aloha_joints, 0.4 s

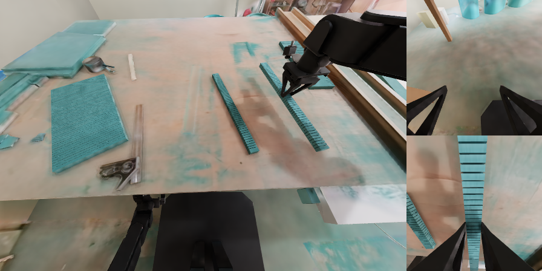R joints -84 51 90 -103 -89 -41 85, 555 -262 72, 0 1 -100, 19 -98 -1, 26. L joints -28 -8 3 71 1 1 15, 303 298 -350, 84 8 -53, 0 -99 -15, 100. Torso joints 120. Base. Camera 220 25 362, 50 0 -87, 0 -100 0
[-0.489, -0.141, 0.059, 1.232, 0.010, 0.013, 0.257, 1.00, -1.460, 0.886, 1.564, -1.797, -1.550, -0.717, 1.477, 0.26, 0.120, 0.000, 0.000, 0.000]

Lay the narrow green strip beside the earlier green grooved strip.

[-0.489, -0.141, 0.059, 1.232, 0.010, 0.013, 0.257, 0.99, -1.509, 0.747, 1.653, -1.792, -1.626, -0.802, 1.400, 0.15, 0.120, 0.000, 0.000, 0.000]
